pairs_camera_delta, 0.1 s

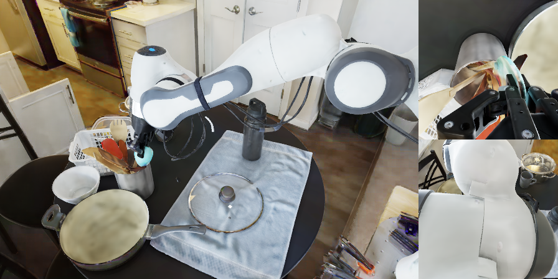R -212 43 874, -21 74 64, -34 56 -76, 10. Camera 834, -1 -77 -64

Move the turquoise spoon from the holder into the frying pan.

position x=+14 y=-14 z=-28 rotation rx=-0.1 ry=-0.2 rz=+0.2 grip=-9
